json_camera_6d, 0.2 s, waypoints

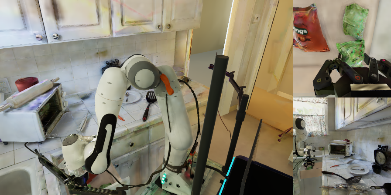R -300 475 944, 3 88 47, 54 38 -75, 70. Camera 721, 0 -88 -47
{"arm": {"position": [-0.300, 0.475, 0.944], "rotation": [0.844, -0.272, 0.463, 0.536, 0.381, -0.753], "gripper": 0.070}}

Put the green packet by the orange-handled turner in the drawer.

{"arm": {"position": [-0.302, 0.487, 0.950], "rotation": [0.848, -0.254, 0.466, 0.531, 0.397, -0.749], "gripper": 0.029}}
